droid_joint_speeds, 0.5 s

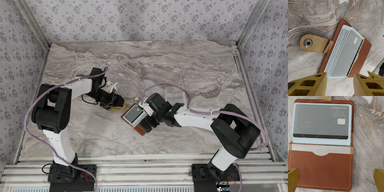R joints 48 93 46 -12 -1 -1, 246 -27 46, 33 39 -86, 77 -64 0, 90. L joints -16 109 64 -41 45 -6, 296 109 55, -13 -69 -71, -13 -70 70, 29. Camera -166 -7 970, 50 0 -87, 0 -100 -1

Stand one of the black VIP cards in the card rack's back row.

[0.03, 0.06, -0.01, 0.06, 0.02, 0.02, 0.02, -0.01, 0.01, 0.01, -0.02, -0.01, 0.00, 0.70]
